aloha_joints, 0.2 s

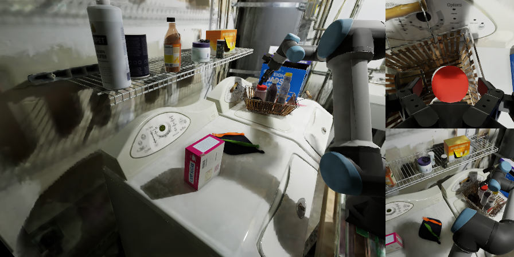R joints -238 -50 64 -115 -72 -56, 598 -567 151, 35 0 -94, 0 -100 0, 85. Camera 275 679 498, 48 -71 -51, -81 -59 5
[-4.156, -0.875, 1.118, -2.012, -1.264, -0.981, 1.00]

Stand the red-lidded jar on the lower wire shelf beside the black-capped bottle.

[-4.155, -0.861, 1.139, -2.046, -1.263, -0.981, 1.00]
